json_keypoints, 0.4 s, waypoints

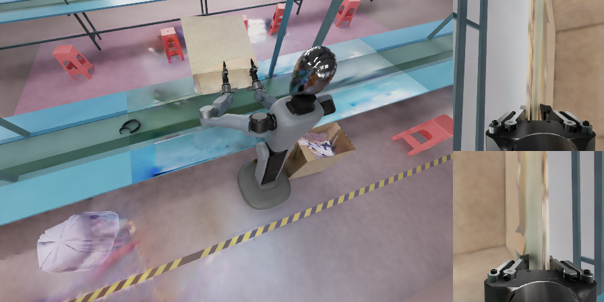R 702 -55 360, 85 -3 53, -53 -5 85, 20. L 718 178 378, 85 -18 50, 51 1 -86, 18. Camera -431 550 1150, 44 -15 -89, -33 -95 0
{"right": {"points": [600.0, -51.7, 297.3, 712.5, -53.9, 343.5, 691.5, -56.0, 377.3]}, "left": {"points": [616.5, 200.3, 318.2, 727.9, 178.4, 361.7, 708.2, 177.9, 394.7]}}

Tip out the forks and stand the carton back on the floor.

{"right": {"points": [574.4, -47.0, 279.9, 675.2, -49.3, 345.7, 662.9, -50.2, 361.4]}, "left": {"points": [588.0, 204.1, 298.3, 687.8, 182.1, 362.1, 675.6, 181.9, 377.9]}}
